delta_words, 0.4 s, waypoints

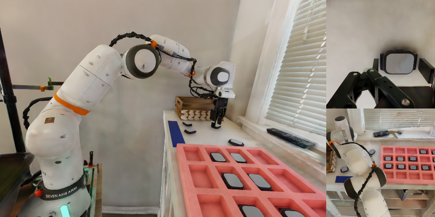R 331 265 711, 0 100 -1, 76 1 65, 67. Camera 286, 2 26 97, 100 -7 0

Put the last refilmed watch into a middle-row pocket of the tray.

R down 3 tipaway 0 close 1
